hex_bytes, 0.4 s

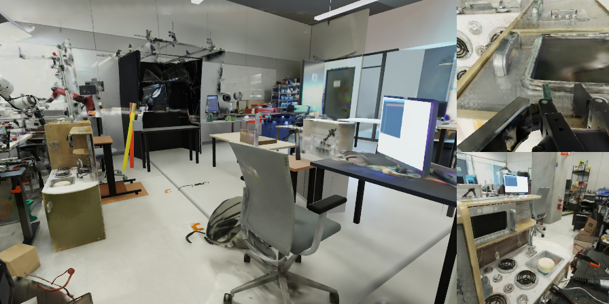R -1859 279 2349, 31 95 -2, -46 17 87, 30. Camera 691, 0 22 98, 100 0 0

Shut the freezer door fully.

96A6406218217EE7EE4F7
